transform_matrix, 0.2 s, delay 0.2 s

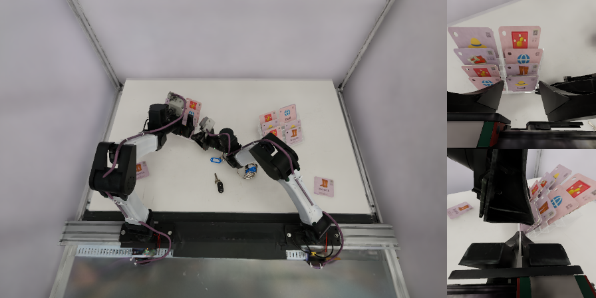R 405 162 39, 45 89 -5, 89 -45 2, 0. L 448 202 81, 77 -41 -50, -46 -89 2, 85. Camera -179 11 941, 50 2 -87, 2 -100 -1
right matrix: 0.010 0.894 0.447 0.405 0.055 -0.447 0.893 0.162 0.998 0.016 -0.053 0.039; gripper: 0.000
left matrix: 0.449 -0.458 0.767 0.448 -0.214 -0.889 -0.405 0.202 0.868 0.017 -0.497 0.081; gripper: 0.085

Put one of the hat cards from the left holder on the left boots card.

right matrix: 0.044 0.895 0.444 0.401 0.089 -0.446 0.890 0.162 0.995 0.000 -0.099 0.023
left matrix: 0.450 -0.461 0.765 0.457 -0.219 -0.887 -0.406 0.198 0.866 0.014 -0.500 0.075; gripper: 0.084
